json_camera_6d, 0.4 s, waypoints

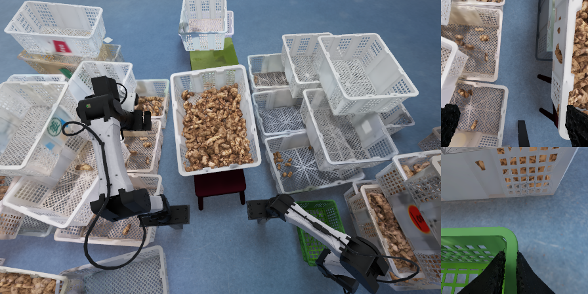R 584 535 938, 79 18 59, 6 93 -36, 12. L -304 -81 741, -1 4 100, 100 -5 1, 94. Camera 1214, -2 -47 -88
{"right": {"position": [0.584, 0.535, 0.938], "rotation": [0.616, -0.318, -0.721, 0.058, 0.930, -0.362], "gripper": 0.012}, "left": {"position": [-0.304, -0.081, 0.741], "rotation": [-0.054, -0.998, 0.043, 0.999, -0.053, 0.011], "gripper": 0.094}}

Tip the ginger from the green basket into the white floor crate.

{"right": {"position": [0.586, 0.526, 0.938], "rotation": [0.596, -0.329, -0.733, 0.105, 0.936, -0.335], "gripper": 0.000}, "left": {"position": [-0.304, -0.081, 0.741], "rotation": [-0.054, -0.998, 0.043, 0.999, -0.053, 0.011], "gripper": 0.094}}
